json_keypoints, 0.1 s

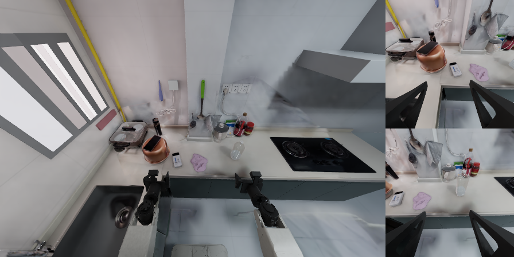R 447 -240 487, 93 1 -36, -1 -100 -3, 89. L 451 255 493, 94 2 -35, 2 -100 -1, 89. Base. Head 0 42. Camera 155 62 1117, 75 0 -67, 0 -100 0
{"right": {"points": [334.8, -240.5, 530.7, 446.9, -185.2, 488.8, 446.3, -294.4, 485.2]}, "left": {"points": [338.9, 252.9, 535.6, 452.2, 201.0, 492.8, 450.1, 309.9, 493.9]}, "base": [0.0, 0.0, 0.000], "head": [0.000, 0.735]}

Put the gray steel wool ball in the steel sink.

{"left": {"points": [338.9, 252.9, 535.7, 452.2, 200.7, 492.9, 450.1, 310.2, 493.9]}, "base": [9.7, -2.0, 0.000]}
